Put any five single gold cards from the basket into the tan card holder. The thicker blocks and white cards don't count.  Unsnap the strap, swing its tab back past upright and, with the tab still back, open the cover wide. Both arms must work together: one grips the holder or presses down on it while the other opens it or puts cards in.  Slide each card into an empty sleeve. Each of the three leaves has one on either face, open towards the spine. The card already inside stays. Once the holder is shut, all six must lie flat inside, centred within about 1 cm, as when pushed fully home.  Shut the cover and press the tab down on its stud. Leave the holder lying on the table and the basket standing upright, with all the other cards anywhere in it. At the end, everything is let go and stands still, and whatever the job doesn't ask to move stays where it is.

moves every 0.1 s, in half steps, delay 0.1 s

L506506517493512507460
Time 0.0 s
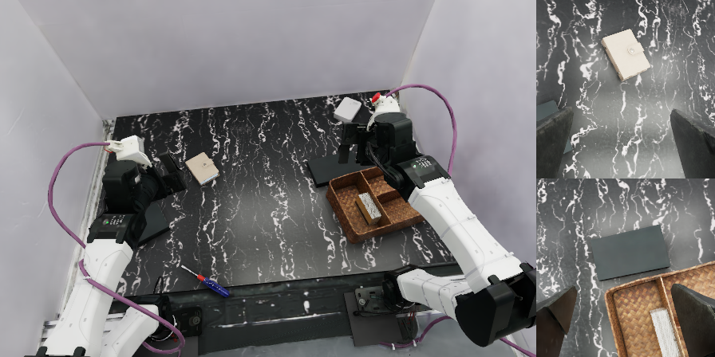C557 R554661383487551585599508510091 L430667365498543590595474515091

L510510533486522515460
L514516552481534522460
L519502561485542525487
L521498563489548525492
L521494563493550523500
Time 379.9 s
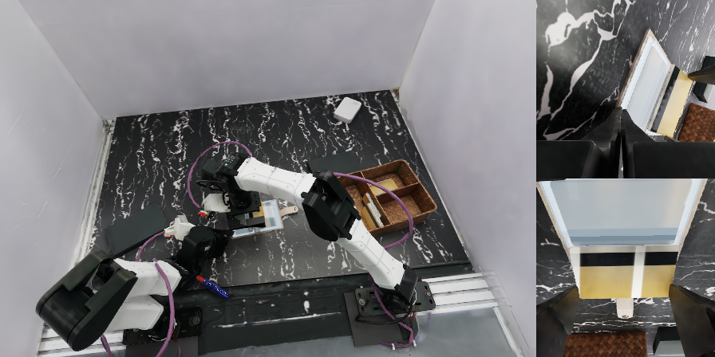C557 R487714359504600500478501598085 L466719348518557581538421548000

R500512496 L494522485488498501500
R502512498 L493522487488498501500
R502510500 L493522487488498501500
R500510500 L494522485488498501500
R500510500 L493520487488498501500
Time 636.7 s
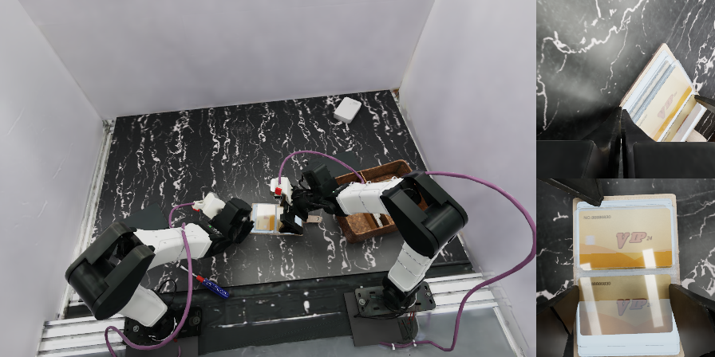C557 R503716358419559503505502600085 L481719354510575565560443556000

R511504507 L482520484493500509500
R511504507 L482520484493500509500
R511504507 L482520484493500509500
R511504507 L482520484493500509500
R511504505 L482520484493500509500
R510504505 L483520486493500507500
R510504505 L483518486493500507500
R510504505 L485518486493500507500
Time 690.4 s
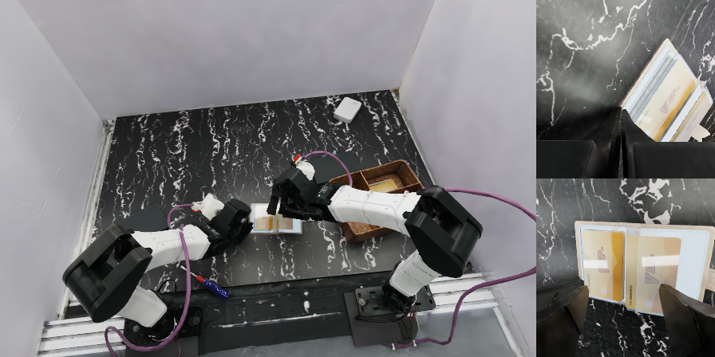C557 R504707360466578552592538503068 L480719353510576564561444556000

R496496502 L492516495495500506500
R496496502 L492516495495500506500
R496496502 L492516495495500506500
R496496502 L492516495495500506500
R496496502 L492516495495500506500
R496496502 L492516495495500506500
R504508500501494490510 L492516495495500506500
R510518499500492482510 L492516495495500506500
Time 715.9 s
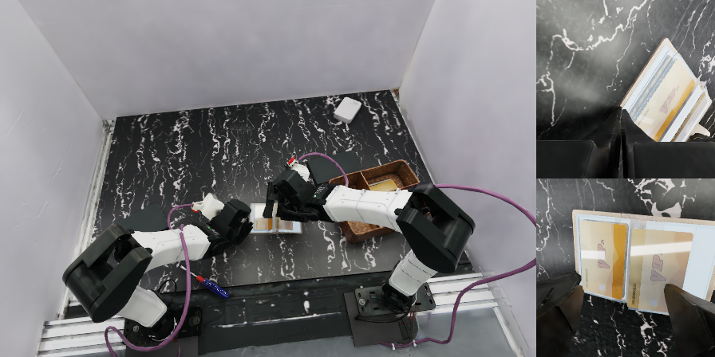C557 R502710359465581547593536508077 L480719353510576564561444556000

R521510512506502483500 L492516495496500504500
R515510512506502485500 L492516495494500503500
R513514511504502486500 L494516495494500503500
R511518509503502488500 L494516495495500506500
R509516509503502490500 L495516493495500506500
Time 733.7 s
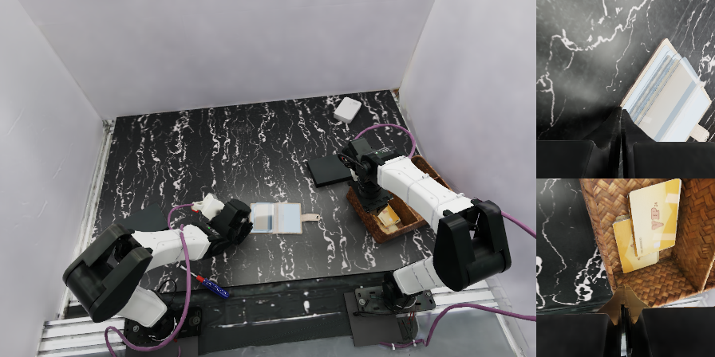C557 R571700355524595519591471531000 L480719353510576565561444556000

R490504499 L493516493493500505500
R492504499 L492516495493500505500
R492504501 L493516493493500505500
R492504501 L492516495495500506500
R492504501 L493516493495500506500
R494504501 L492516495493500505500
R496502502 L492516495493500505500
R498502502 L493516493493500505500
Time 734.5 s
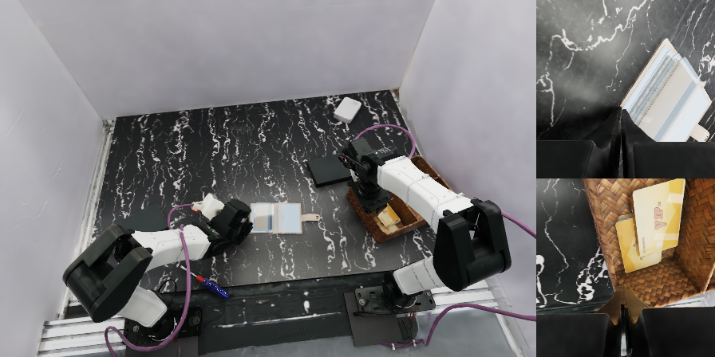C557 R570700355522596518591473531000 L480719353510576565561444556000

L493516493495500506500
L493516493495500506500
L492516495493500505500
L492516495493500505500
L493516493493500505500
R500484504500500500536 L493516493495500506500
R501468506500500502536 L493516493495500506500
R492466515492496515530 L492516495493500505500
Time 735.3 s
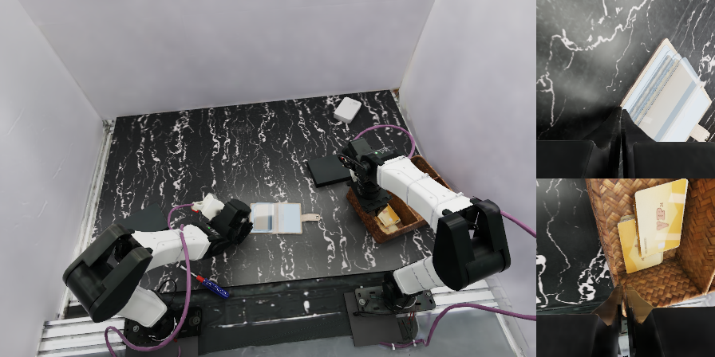C557 R570700355522596518591473532034 L480719353510576565561444556000

R483466524485492529500 L492516495493500505500
R484476518485492525500 L492516495493500505500
R481486512481488528500 L493516493493500505500
R477488506479486528500 L493516493495500506500
R475484509481486530500 L493516493495500506500
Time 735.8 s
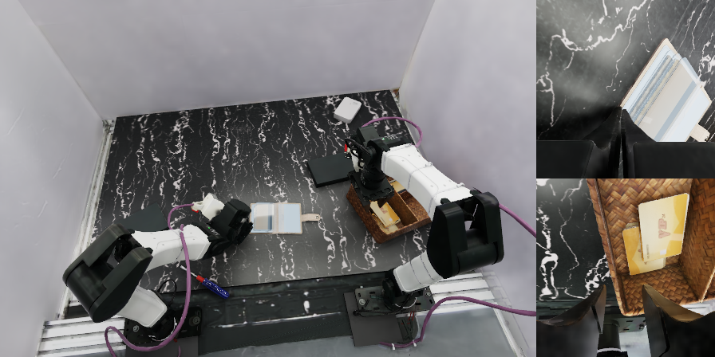C557 R568698359510599512593487533036 L480719353510576565561444556000

R481484510485488523500 L492516495493500505500
R484492502492490515500 L492516495493500505500
R488496497495492510500 L492516495493500505500
R492502499497494506500 L493516493495500506500
R496506500498496504500 L493516493495500506500
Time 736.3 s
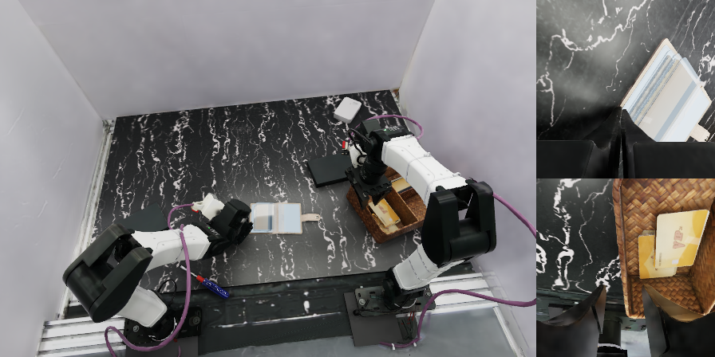C557 R566698360499600505593499538036 L480719353510576565561444556000

R496506500 L493516493493500505500
R498504500 L492516495493500505500
R498504500 L492516495493500505500
R498502498 L492516495493500505500
R498502498 L493516493495500506500
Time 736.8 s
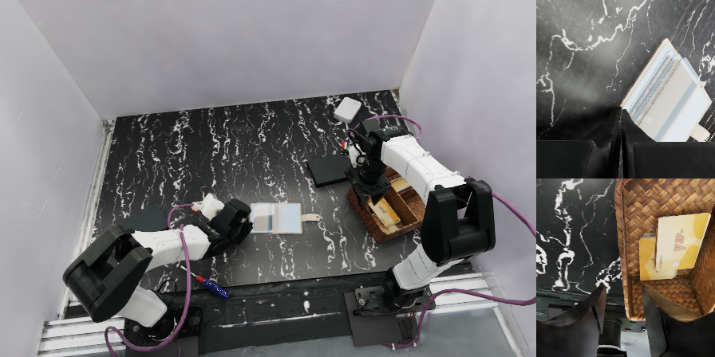C557 R566698361499600505592499538036 L480719353510576565561444556000

R498502496 L493516493495500506500
R498502496 L493516493495500506500
L492516495493500505500
L492516495493500505500
L492516495493500505500
L493516493495500506500
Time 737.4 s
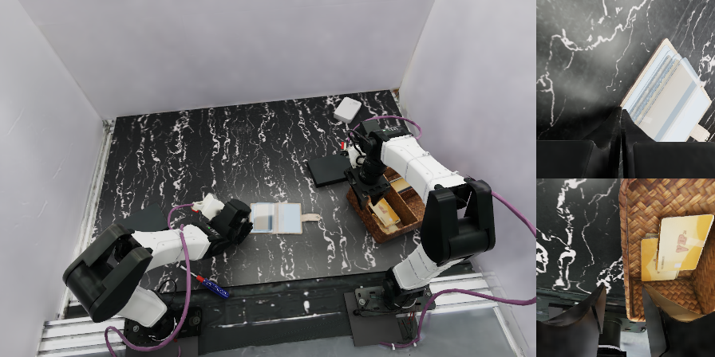C557 R565699360498600505592500539036 L480719353510576565561444556000

L493516493495500506500
L492516495495500506500
L492516495493500505500
R502510500500500500488 L492516495493500505500
R502518500500500500488 L493516493493500505500
R502522502500500500491 L493516493495500506500
R499516506 L493516493495500506500
R499514508 L492516495493500505500
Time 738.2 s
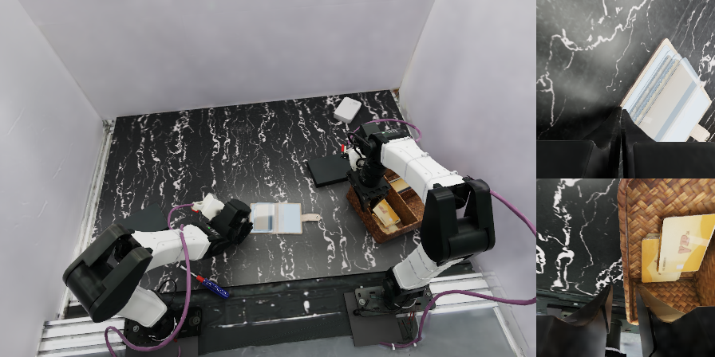C557 R566701360498600503592501539024 L480719353510576565561444556000

R499516508 L492516495493500505500
R499518506 L492516495493500505500
R499520508 L493516493495500506500
R499514508 L493516493495500506500
R499508508504500500476 L492516495495500506500
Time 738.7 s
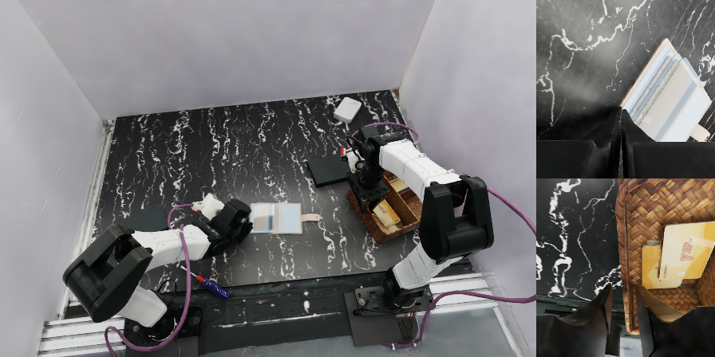C557 R566704360498600503592501539024 L480719353510576565561444556000

R499502508504500500476 L492516495493500505500
R499500506504500500485 L492516495493500505500
R499500506 L492516495493500505500
R499500506 L493516493493500505500
R499500506 L493516493495500506500
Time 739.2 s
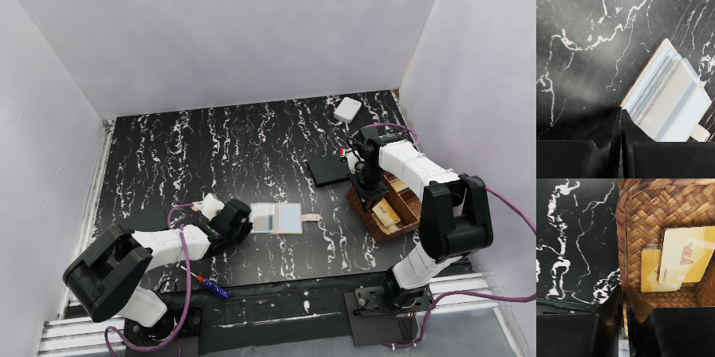C557 R566705360498600504592500540004 L480719353510576565561444556000

R499500506 L493516493495500506500
R499500506 L492516495495500506500
R499500506 L492516495493500505500
R499500506 L492516495493500505500
R499500506 L492516495493500505500
R499500506 L493516493495500506500
R500500504 L493516493495500506500
R500500504 L493516493495500506500
R500500504 L492516495493500505500
R498500504 L492516495493500505500
R500500504 L492516495493500505500
R500500504 L492516495495500506500
R500500504 L493516493495500506500
R486500502500502500496 L493516493495500506500
R473498503500504500496 L492516495493500505500
R460498500500506502496 L492516495493500505500
R452496499500508502496 L492516495493500505500
R444496496498506502496 L493516493495500506500
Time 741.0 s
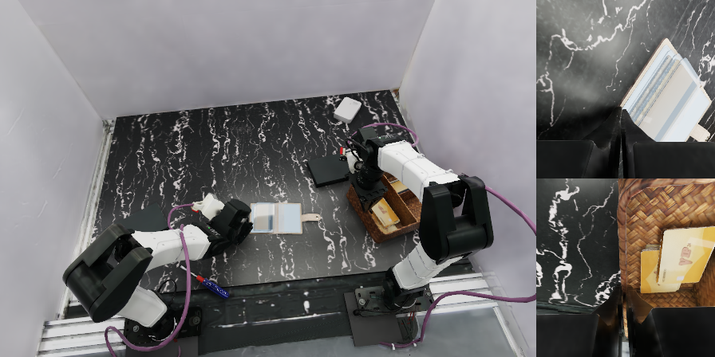C557 R565705360499600505593499537004 L480719353510576565561444556000

R440494495498504504496 L493516493495500506500
R440494495 L492516495495500506500
R444494498496502502496 L492516495493500505500
R458494497494500501496 L492516495493500505500
R460494498494500501496 L492516495493500505500
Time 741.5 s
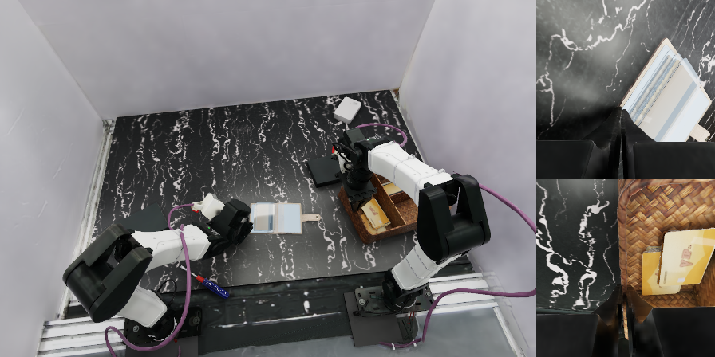C557 R557705361499600508595499532004 L480719353510576565561444556000

R464494496494498501496 L493516493495500506500
R462494494494498499496 L493516493495500506500
R469494493494496499496 L493516493495500506500
R469494493494496499496 L492516495493500505500
R471494493494496499496 L492516495493500505500
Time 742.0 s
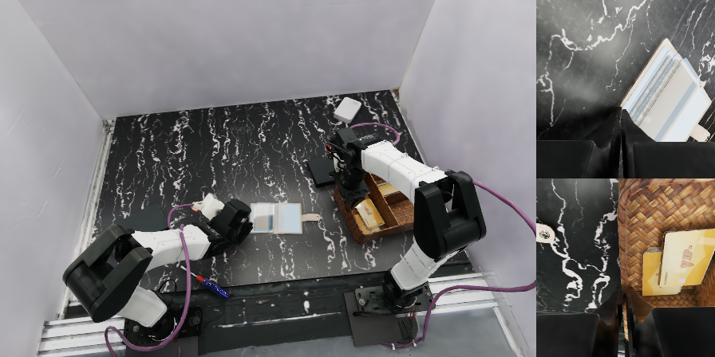C557 R553705361499600508596499529004 L480719353510576565561444556000

R467494492492496499496 L492516495493500505500
R467494492492496499496 L493516493493500505500
R473494493492494499496 L493516493495500506500
R479494492492492499496 L493516493495500506500
R485494490492492499496 L492516495495500506500
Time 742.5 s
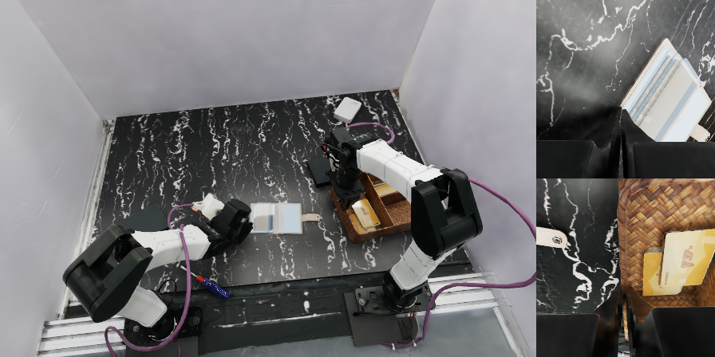C557 R550705362499600508596499527004 L480719353510576565561444556000

R485494490492492499496 L492516495493500505500
R485494490492492499496 L492516495493500505500
R485494490492492499496 L492516495493500505500
R489494489494492499496 L493516493495500506500
R495494487494492499496 L493516493495500506500
R502494486494494499496 L493516493495500506500
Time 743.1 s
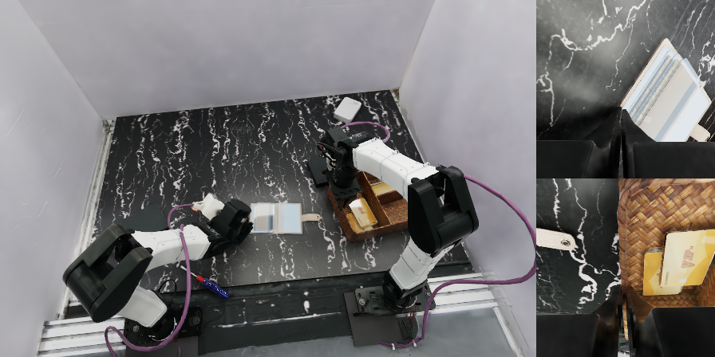C557 R548705362499600507596499528004 L480719353510576565561444556000

R503494488494496499496 L492516495493500505500
R505494489496496500496 L492516495493500505500
R503494490 L492516495493500505500
R503496492 L493516493493500505500
R503496494 L493516493495500506500
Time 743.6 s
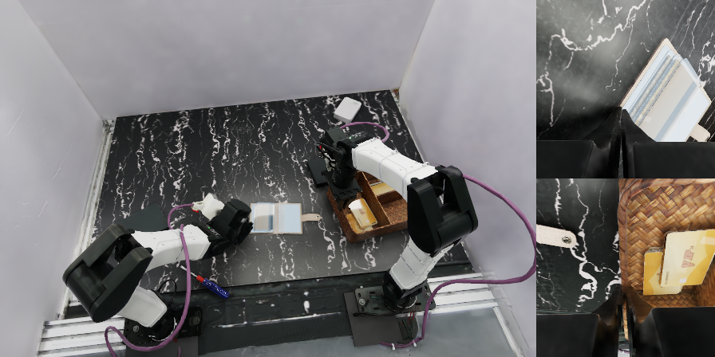C557 R548705361499600506595499530004 L480719353510576565561444556000

R500496496 L493516493495500506500
R500496498 L492516495493500505500
R500496498 L492516495493500505500
R500496498 L492516495493500505500
R500496500 L493516493495500506500
L493516493495500506500
L492516495495500506500
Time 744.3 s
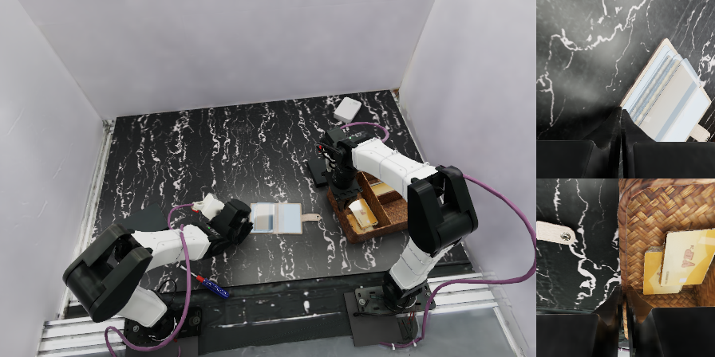C557 R548705361499600505595500531004 L480719353510576565561444556000

L492516495493500505500
L492516495493500505500
L493516493493500505500
L493516493495500506500
R502500500500502498526 L493516493495500506500
R502502500500502498526 L490516495493500505500
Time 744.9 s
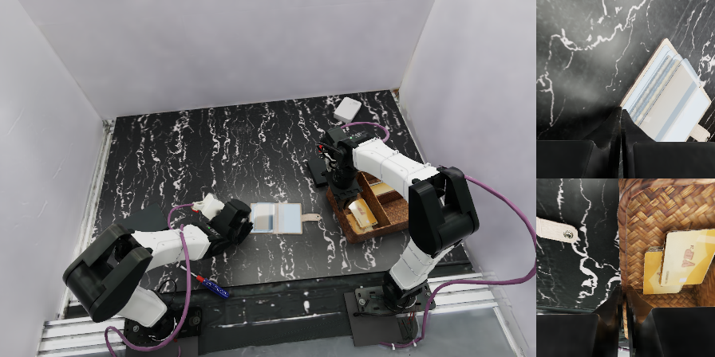C557 R548704361498600505595501531006 L480719353510576565561444556000

R502502500500502498523 L492516495493500505500
R501504506 L493516493493500505500
R501504506 L493516493495500506500
R501504506 L493516493495500506500
R501504506 L490516495493500505500
R501504506 L492516495493500505500
R501504506 L492516495493500505500
R500480504 L493516493495500506500
R500454504 L493516493495500506500
R502446504500494498500 L493516493495500506500
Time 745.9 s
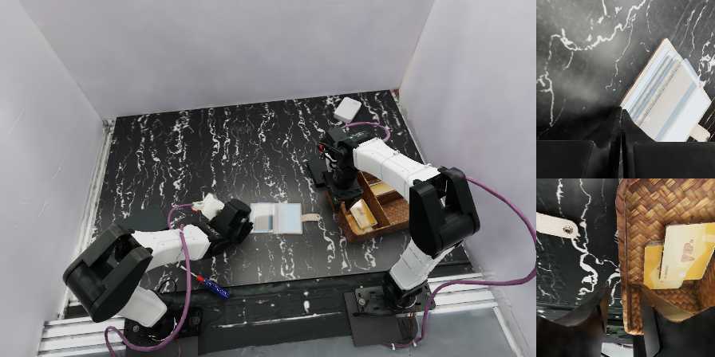C557 R548702360498600505595501531029 L480719353510576565561444556000

R504446498500486498500 L492516495493500505500
R515464488496470498500 L492516495493500505500
R522476482496456498500 L492516495493500505500
R524480485498446498500 L493516493495500506500
R523482490500442500500 L493516493495500506500
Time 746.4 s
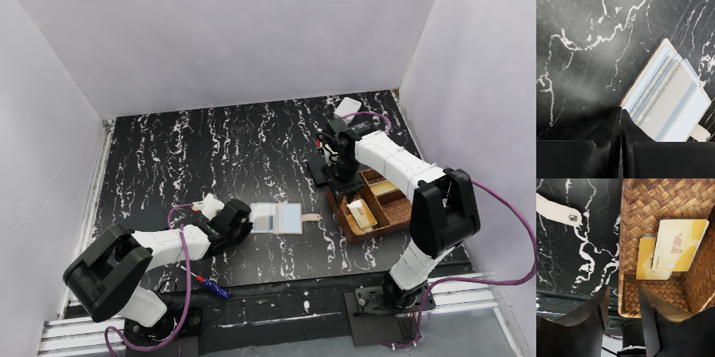C557 R549696361498600505590500544029 L480719353510576565561444556000

R523486490500440502500 L492516495495500506500
R521490490500440502500 L492516495493500505500
R521494488498438504500 L492516495493500505500
R520496484496438504500 L493516493493500505500
R522500482494438501500 L493516493493500505500
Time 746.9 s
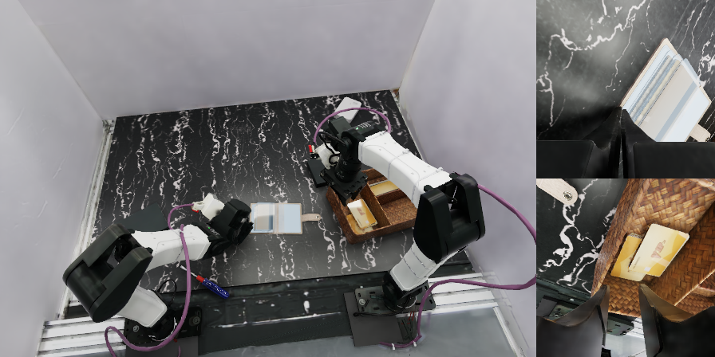C557 R551694362495600507570499571029 L480719353510576565561444556000

R525504479494440501500 L492516495495500506500
R526504479494440501500 L490516495495500506500
R526504479494440503500 L492516495495500506500
R524502481494438503500 L493516493493500505500
R524504481494438503500 L493516493493500505500
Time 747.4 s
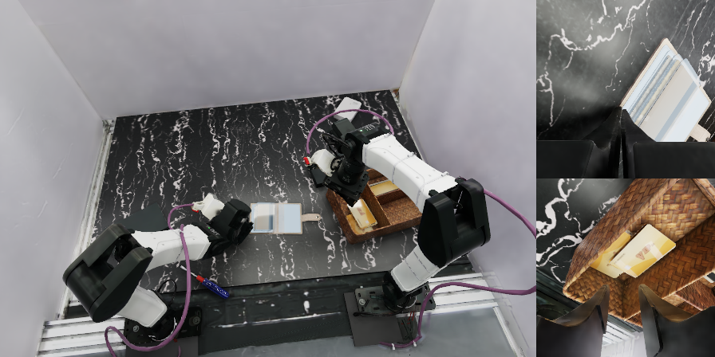C557 R554694361493600505546499589029 L480719353510576565561444556000

R525508479494438503500 L492516495493500505500
R525510479494438503500 L492516495493500505500
R525514479493438505500 L492516495495500506500
R522516480493438505500 L493516493495500506500
R522518480493438507500 L493516493495500506500
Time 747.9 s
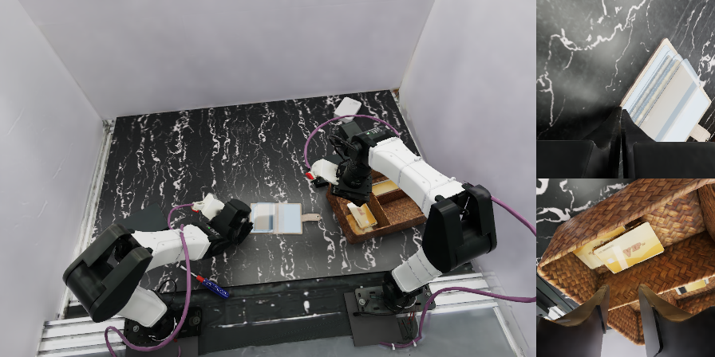C557 R557694360492600503514499599029 L480719353510576565561444556000

R522520480495438508500 L492516495493500505500
R522522482495438508500 L492516495493500505500
R522524482495438508500 L492516495493500505500
R516530486497446508500 L493516493493500505500
R509538487495454508500 L493516493495500506500
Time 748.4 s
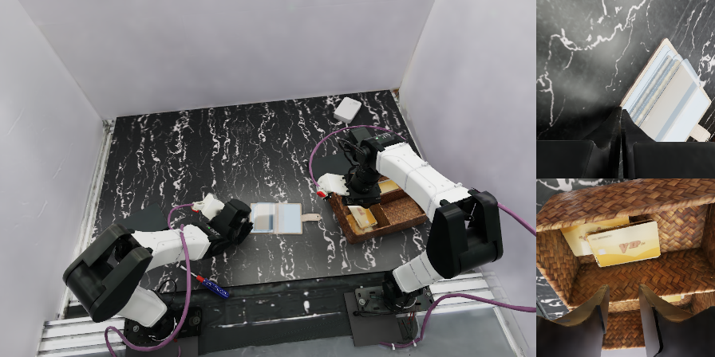C557 R562697359490599499481499598029 L480719353510576565561444556000

R503550488497468508500 L493516493495500506500
R499554492497480508500 L490516495495500506500
R499554494497490508500 L490516495493500505500
R498540498497494508500 L492516495493500505500
R496536498497496508500 L493516493493500505500
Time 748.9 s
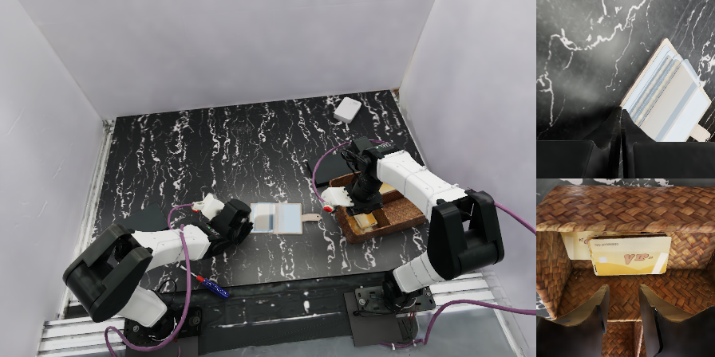C557 R564704358490599497466499594029 L480719353510576565561444556000

R498536496495498508500 L493516493495500506500
R499540490493498505500 L493516493495500506500
R499540488491498505500 L492516495495500506500
R499540488491498505500 L492516495493500505500
R499538488493498505500 L490516495493500505500
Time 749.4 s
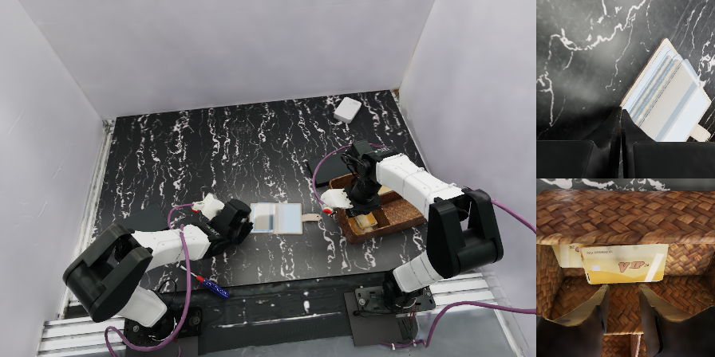C557 R563707359489599498465498594029 L480719353510576565561444556000

R500538486491498505500 L492516495493500505500
R500532486491498505500 L493516493495500506500
R499524488491498505500 L493516493495500506500
R500520486491500505500 L493516493495500506500
R500520484491500505500 L490516495493500505500
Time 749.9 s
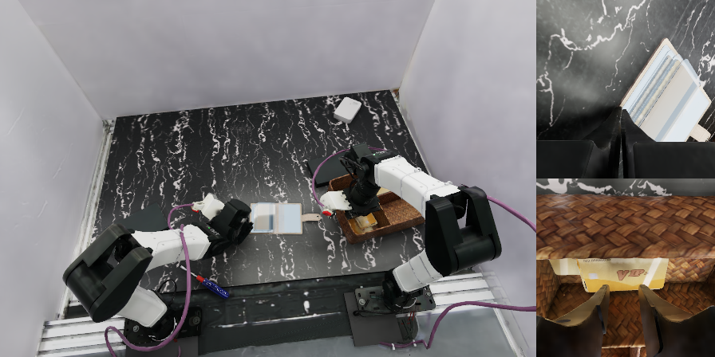C557 R563710359489599499465497594029 L480719353510576565561444556000

R500520484491500505500 L490516495493500505500
R502520482491500505500 L492516495493500505500
R502516484492500503500 L493516493495500506500
R499510490494498503500 L493516493495500506500
R498504496 L493516493495500506500
